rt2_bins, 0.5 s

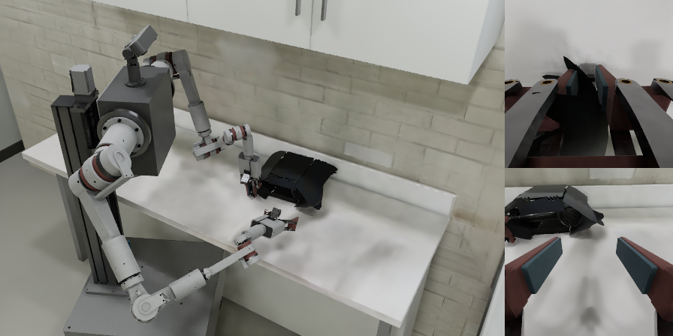R 518 -74 111, 43 83 -36, 89 -46 -1, 63. L 365 160 28, 5 12 -99, -93 36 0, 19. Camera 539 -1497 1290, -9 82 -56, 99 10 0

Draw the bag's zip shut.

0 128 128 128 128 128 128 45 122 130 128 128 128 128 255
